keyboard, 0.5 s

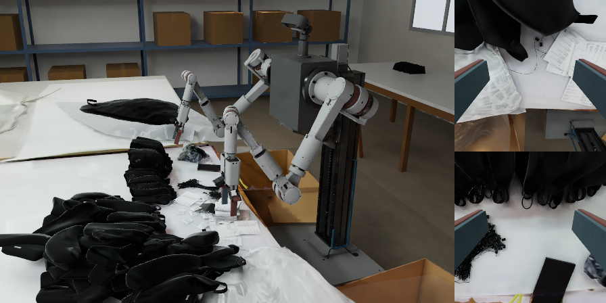R -252 710 2079, -28 95 -11, -20 5 98, 78. L 5 707 1364, -2 100 0, -33 -1 94, 78. Camera 884, 0 34 94, 100 0 0

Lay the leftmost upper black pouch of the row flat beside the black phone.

R> a69 r53 s115 i2 e9 j8
